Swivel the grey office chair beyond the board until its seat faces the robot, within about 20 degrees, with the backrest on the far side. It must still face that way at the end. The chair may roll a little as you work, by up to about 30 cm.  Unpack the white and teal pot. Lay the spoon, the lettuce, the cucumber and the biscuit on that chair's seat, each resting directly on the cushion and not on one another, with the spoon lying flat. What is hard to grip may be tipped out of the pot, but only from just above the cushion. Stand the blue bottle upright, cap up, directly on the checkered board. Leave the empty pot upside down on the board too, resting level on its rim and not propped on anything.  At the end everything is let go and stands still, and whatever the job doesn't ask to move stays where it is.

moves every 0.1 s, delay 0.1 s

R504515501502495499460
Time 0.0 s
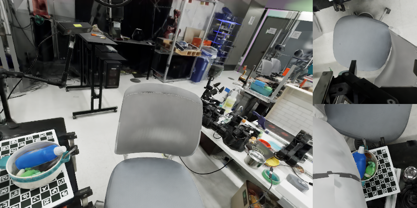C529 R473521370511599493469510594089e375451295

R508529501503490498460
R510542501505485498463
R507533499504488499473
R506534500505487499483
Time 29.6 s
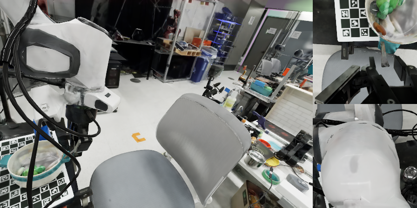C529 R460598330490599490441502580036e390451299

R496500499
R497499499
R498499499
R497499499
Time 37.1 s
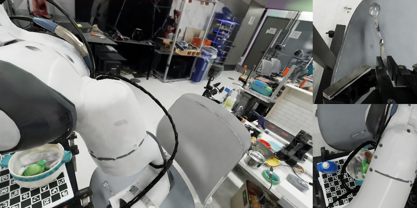C529 R499678338456572554576497565013e464529301

R497520501498503503490
R497518500498503503490
R497515500498503503490
R497512500498503503490
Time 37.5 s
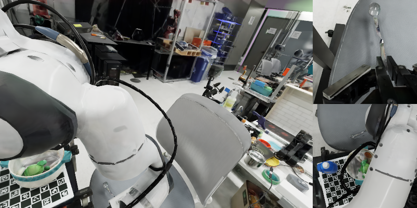C529 R499681338456572554576498565013e464531301

R497510500498503503490
R497509500498503503490
R497508500499502502490
R497507499
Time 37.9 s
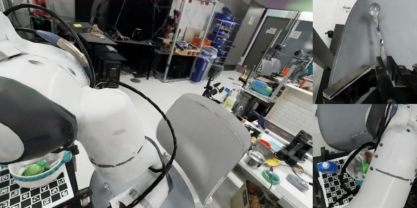C529 R499682338456572554578499563013e464533301

R498504499
R499501499
hold
hold
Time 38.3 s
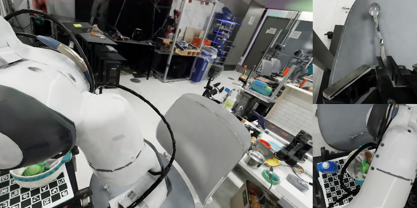C529 R499684338457572555578500562013e464534300

hold
R499499499
hold
hold
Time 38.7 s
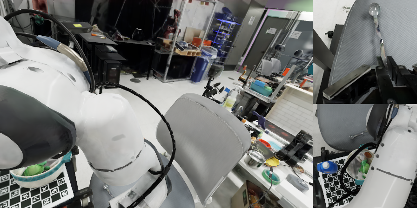C529 R499684338456572554578500563013e464534300

hold
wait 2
R499499499500500500540
R499499499500500500540
R499499499500500500540
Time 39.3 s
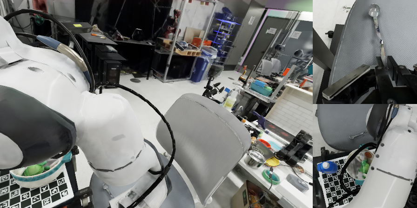C529 R498684338456572554578500563019e464534300

R499499499500500500534
R499499500500500500525
R499499500500500500516
R499499500500500500507
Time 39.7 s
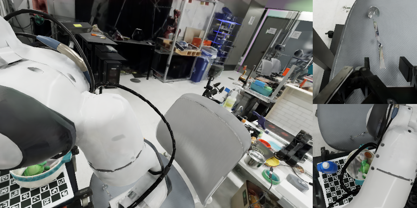C529 R499684338456572554578500563058e464534300

hold
hold
hold
hold
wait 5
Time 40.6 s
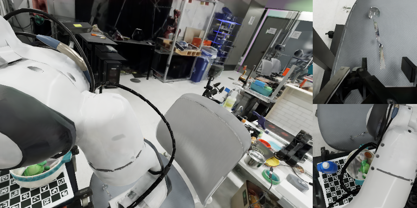C529 R498684338456572554578500563058e464534300

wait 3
R500477500501496502500
R499455500501492504500
R496434501502486507500
R493422500502482510500
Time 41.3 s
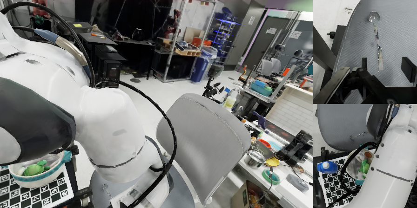C529 R499678338453571553575500566058e464531300

R489422499502479511500
R485427498501477512500
R483433498501476513500
R484437498500475513500
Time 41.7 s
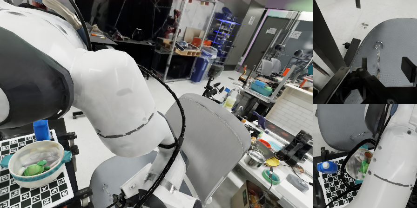C529 R497655339437563545560503580058e463519302

R488439498500475512500
R491440498500476512500
R492439498501476512500
R493439498501476512500
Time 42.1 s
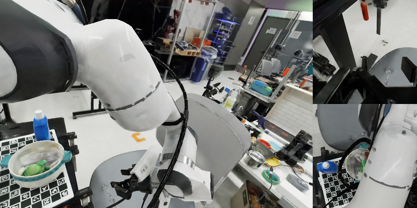C529 R491633340419553527536507593058e461514306

R493439498502475511500
R494439499503475511500
R490441498504474511500
R488443497504474511500
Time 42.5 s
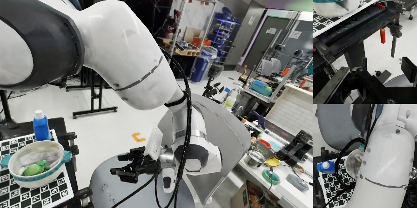C529 R488617340411544510515508599058e460512309

R479449493504475511500
R471454489504475511500
R471466488503479510500
R472475488503484508500
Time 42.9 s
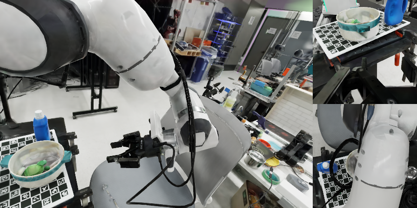C529 R482602338407534489490505599058e458509314

R476482489502488507500
R481486489502491506500
R484487490502493505500
R487488492502494504500
